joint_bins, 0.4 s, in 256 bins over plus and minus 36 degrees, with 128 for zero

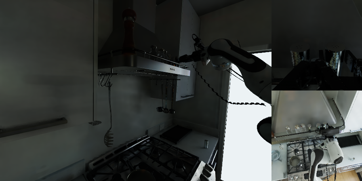R joints -60 -10 42 -63 51 128 145, 602 12 859, 94 32 -14, 32 -95 -1, 43. Camera -15 687 691, 89 -46 -8, -45 -89 3

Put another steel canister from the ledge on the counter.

128 129 129 129 127 128 128 0
